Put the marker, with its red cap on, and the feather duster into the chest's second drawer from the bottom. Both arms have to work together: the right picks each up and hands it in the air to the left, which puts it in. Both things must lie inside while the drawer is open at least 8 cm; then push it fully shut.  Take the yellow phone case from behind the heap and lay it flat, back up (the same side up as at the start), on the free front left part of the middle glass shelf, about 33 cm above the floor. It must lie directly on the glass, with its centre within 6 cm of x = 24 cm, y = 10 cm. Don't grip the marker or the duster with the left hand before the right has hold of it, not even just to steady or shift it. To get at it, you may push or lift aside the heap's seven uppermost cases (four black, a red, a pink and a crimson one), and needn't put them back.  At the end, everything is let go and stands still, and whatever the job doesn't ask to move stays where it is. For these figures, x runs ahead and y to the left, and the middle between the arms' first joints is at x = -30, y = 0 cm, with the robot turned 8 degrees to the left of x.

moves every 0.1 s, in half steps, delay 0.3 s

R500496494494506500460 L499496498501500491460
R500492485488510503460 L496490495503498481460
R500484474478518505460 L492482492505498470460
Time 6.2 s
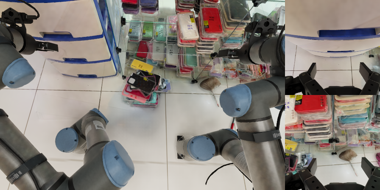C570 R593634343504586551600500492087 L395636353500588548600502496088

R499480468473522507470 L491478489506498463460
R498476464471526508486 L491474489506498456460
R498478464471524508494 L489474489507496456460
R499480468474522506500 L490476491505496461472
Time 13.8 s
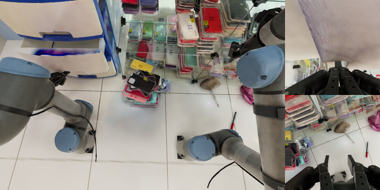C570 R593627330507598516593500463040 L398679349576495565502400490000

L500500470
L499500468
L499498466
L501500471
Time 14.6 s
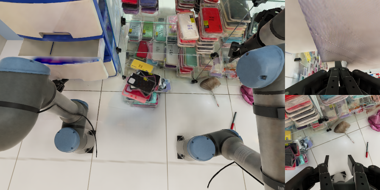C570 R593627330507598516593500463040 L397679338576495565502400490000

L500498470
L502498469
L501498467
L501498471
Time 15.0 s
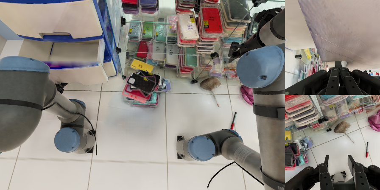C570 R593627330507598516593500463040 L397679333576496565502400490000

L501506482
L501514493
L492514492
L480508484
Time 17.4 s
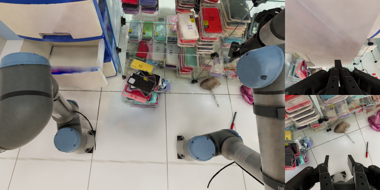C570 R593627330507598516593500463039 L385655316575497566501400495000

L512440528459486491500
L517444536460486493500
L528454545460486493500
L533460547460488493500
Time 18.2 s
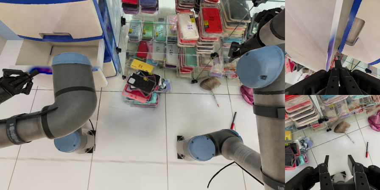C570 R593627330507598516593500463039 L390634326565526572488410542000

L553460517460486493500
L556460514459486491500
L557462506460488493500
L557462502460488493500
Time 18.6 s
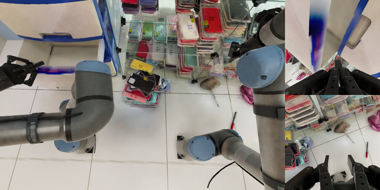C570 R593627330507598516593500463039 L399627332561540569480425562000

L557462496460488493500
L558462493459488491500
L560462492460488493500
L560462492458488494500
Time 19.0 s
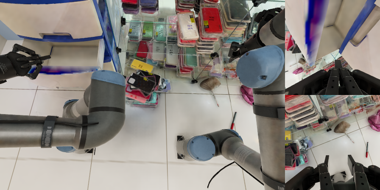C570 R593627330507598516593500463039 L408621333558553562472441576000

L560462492460486493500
L559462490459486491500
L557462491460486493500
L557462491460488493500
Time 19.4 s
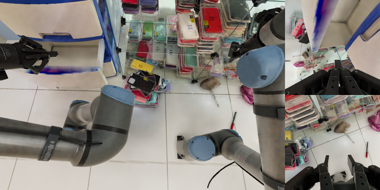C570 R593627330507598516593500463039 L421613332556566550462467586000

L558462493460488493500
L558462493459488491500
L558462493459488491500
L558462493459486491500
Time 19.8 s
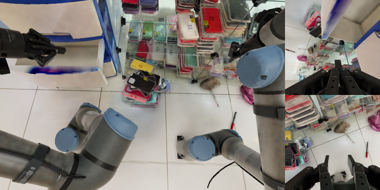C570 R593627330507598516593500463039 L431607330555574538454488588000

L555462492462488492500
L553464493463488494500
L540474496472492496500
L528482499480494498500
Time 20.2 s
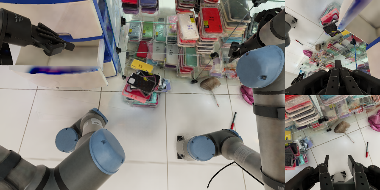C570 R593627330507598516593500463039 L443600328558579521446517583000

L512492502492498497500
L504496500
hold
hold
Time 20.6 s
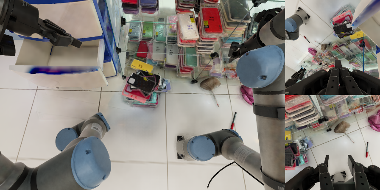C570 R593627330507598516593500463039 L450595327559580512443530576000

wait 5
R500500500503538507500
R500500500505576513500
R500502500507604517500
R500502500507604517500
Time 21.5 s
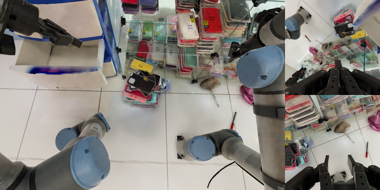C570 R593627330507598516592500461039 L450595327559580511443532576000

R500502500507604517500
R502500499507604517500
R502500499505566511500
R502500499502528504500
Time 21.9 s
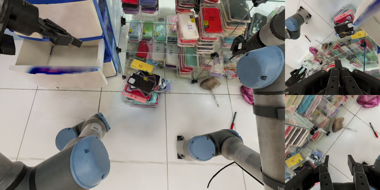C570 R593627331507598516553510416039 L450595327560580511443532576000

hold
hold
hold
hold
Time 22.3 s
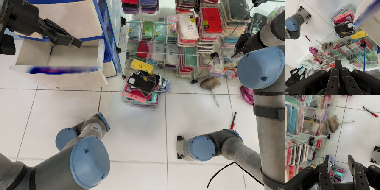C570 R593627330507598516518515403039 L450595327560580511443532576000

R503506503500504500500
R513526514499514503500
R530554531500532504500
R550586542499548507500
R571614544499564507500
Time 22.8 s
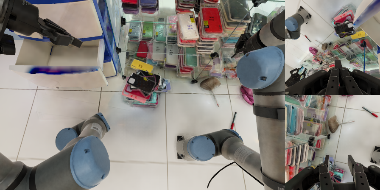C570 R594627331507598516517515403039 L450595327560580511443532576000

R592642539497576508500
R610664525498588510500
R627682503498596512500
R637694475498602512500
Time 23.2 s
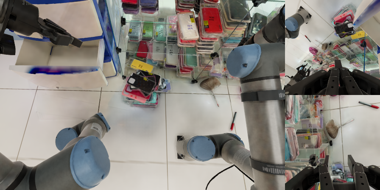C570 R604643338508599513485514402039 L450595327560580511443532576000

R638700446498604510500
R632702416498606510500
R617696390498604510500
R597684368498600510500
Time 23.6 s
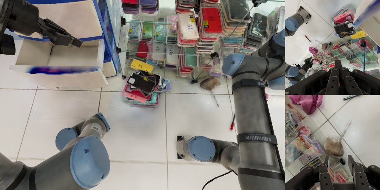C570 R627677337507600507430510429039 L450595327560580511443532576000

R573664359499594509500
R551644359499586507500
R530620370499576507500
R514594388498562505500
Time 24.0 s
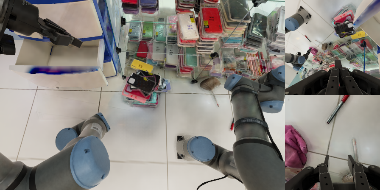C570 R647712317504600502401504486039 L450595327560580511443532576000

R504568412500546504500
R501540445499528503500
R499518477501512502500
R498504496
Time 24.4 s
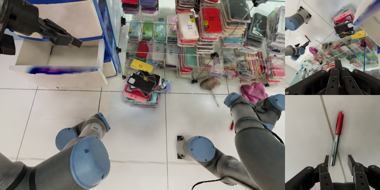C570 R653732294500600500405500531039 L450595327560580511443532576000

hold
hold
hold
R499502498 L500500500500500500540
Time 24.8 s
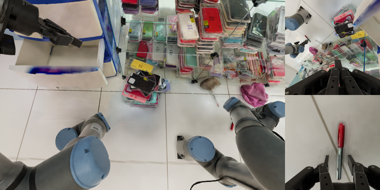C570 R653736290500600500408500540039 L450595327560580511443532576000

R497504499 L500500500500500500540
R497506499499502498500 L500500500500500500540
R497506499 L500500500500500500535
R497506499 L500500500500500500522
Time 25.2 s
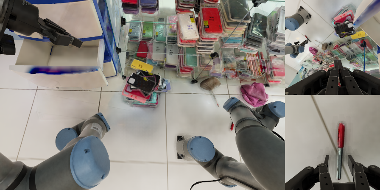C570 R653736290500600500408500540039 L450595327560580511443532576009

R497504499 L500500500500500500509
R497504499
R497504499500502500500
R497504499
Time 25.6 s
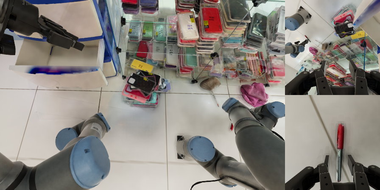C570 R652737289500600500409500540039 L450595327560580511443532576050

R497506499
R497506499
R497506499500502500500
R497504499
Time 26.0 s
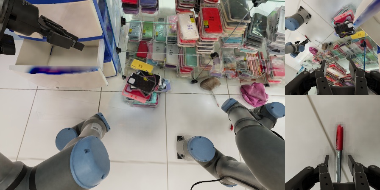C570 R652738289500600500409500541039 L450595327560580511443532576050

R498504501
R498504501
R498504501
R497506499
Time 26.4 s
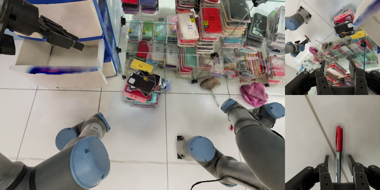C570 R651739289500600500409500542039 L450595327560580511443532576050

R497506499498502501500
R497506499
R500504500
R501506502
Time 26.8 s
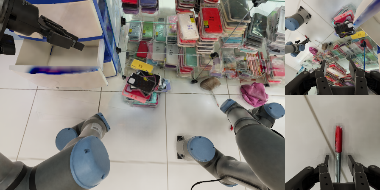C570 R651740289500600500409500542039 L450595327560580511443532576050

R500506500
R500504500
R500502500
R502502499
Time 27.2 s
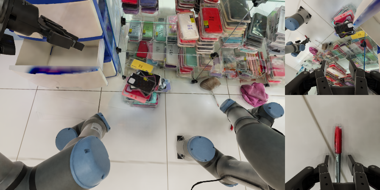C570 R651741289500600499410500543039 L450595327560580511443532576050

R502504499
R500500500
R500500500
R497496497
hold
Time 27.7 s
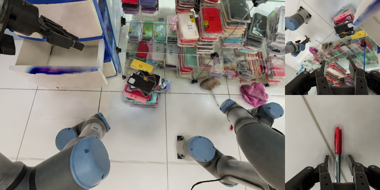C570 R651741289500600499410500543040 L450595327560580511443532576050

hold
hold
hold
R500498500500500500460
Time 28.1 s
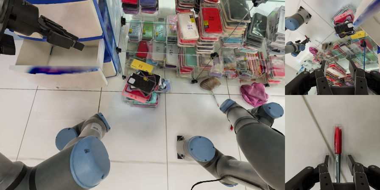C570 R651741289500600499410500543040 L450595327560580511443532576050

R500498500500500500460
R500496500500500500462
R500496500500500500478
R500498500500500500487
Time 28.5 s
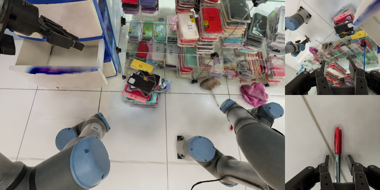C570 R651740289500600499410500543038 L450595327560580511443532576050

R501500502500500500487
R501500502500500500487
hold
hold
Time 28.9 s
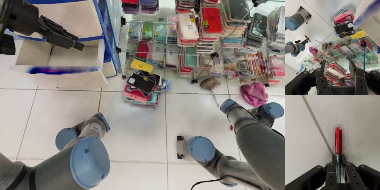C570 R650740289500600499410500543013 L450595327560580511443532576050

hold
R498486501
R496472500
R482440508
R467422514502498499490
R443412528508486492490
R428420535514472487490
R415428540516464482490
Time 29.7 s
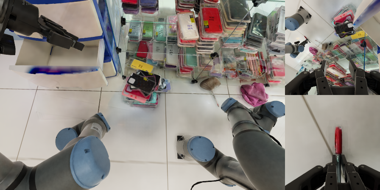C570 R649733289500600499410500543013 L450595327560580511443532576050

R414432538516464482490
R410436540516464482490
R411438542517464484490
R409438542517462484490
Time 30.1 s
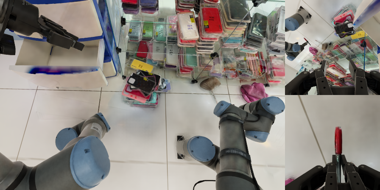C570 R636719296507599508404505527013 L450595327560580511443532576050

R409438542517464484490
R408438543518464481490
R408440543518464481490
R408438545519462483490
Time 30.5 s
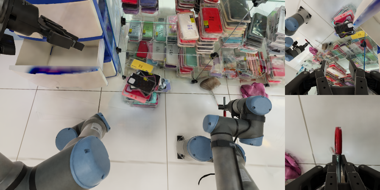C570 R621708303514597519401512508013 L450595327560580511443532576050

R410438544517464484490
R408436543517464484490
R408436543519464483490
R407436541519464483490
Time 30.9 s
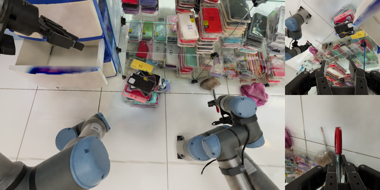C570 R604697311518592534404524487013 L450595327560580511443532576050

R407438541517464484490
R403436538516464482490
R404436536516464482490
R403436532519464483490
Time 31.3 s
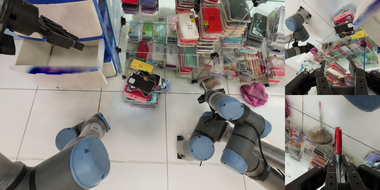C570 R586684319518585550413538467013 L450595327560580511443532576050

R404438530517464484490
R401438527516462482490
R402436524516464482490
R399436518516464482490
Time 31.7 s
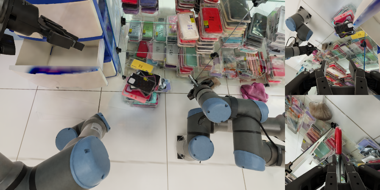C570 R568673326514577563427551454013 L450595327560580511443532576050

R399436517517464484490
R397436513518462481490
R398436510519462483490
R398436506518464481490
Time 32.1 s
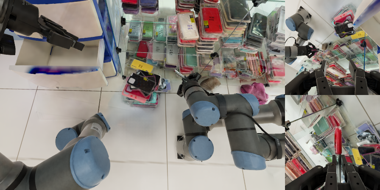C570 R550661330506568573445563445013 L450595327560580511443532576050

R398438504516464482490
R397438502516464482490
R397438502516464482490
R397438502517464484490
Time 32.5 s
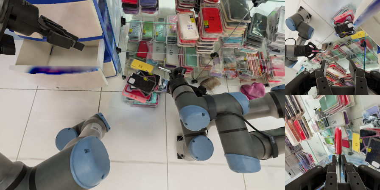C570 R534651332496560580464574443013 L450595327560580511443532576050

R396438500516464482490
R399438501519464483490
R398438500518464481490
R399438501518464481490
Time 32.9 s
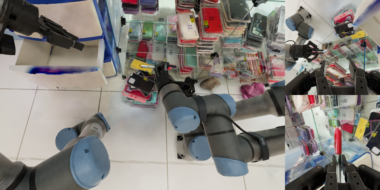C570 R514639332484553583486582445013 L450595327560580511443532576050

R399440501516464482490
R399438501516464482490
R400436501516464482490
R400434501518464481490
